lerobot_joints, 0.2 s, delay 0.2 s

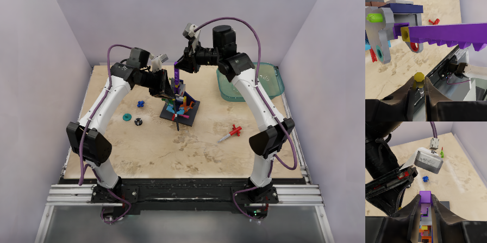R joints 27 110 126 -36 -43 -15, 410 28 384, 30 92 -26, 95 -31 0, 16. L joints -21 102 105 -57 37 -22, 343 54 271, 22 -74 -64, -30 -67 68, 13. Camera -155 12 954, 48 0 -87, 0 -100 0
{"right_j1.pos": 27.2, "right_j2.pos": 110.4, "right_j3.pos": 125.9, "right_j4.pos": -35.6, "right_j5.pos": -42.7, "right_j6.pos": -14.7, "right_grip.pos": 19, "left_j1.pos": -21.1, "left_j2.pos": 101.5, "left_j3.pos": 105.4, "left_j4.pos": -56.8, "left_j5.pos": 37.4, "left_j6.pos": -21.8, "left_grip.pos": 15}

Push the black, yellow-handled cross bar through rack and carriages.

{"right_j1.pos": 27.2, "right_j2.pos": 109.8, "right_j3.pos": 123.9, "right_j4.pos": -34.2, "right_j5.pos": -42.6, "right_j6.pos": -14.8, "right_grip.pos": 0, "left_j1.pos": -21.1, "left_j2.pos": 101.5, "left_j3.pos": 105.4, "left_j4.pos": -56.8, "left_j5.pos": 37.4, "left_j6.pos": -21.8, "left_grip.pos": 0}
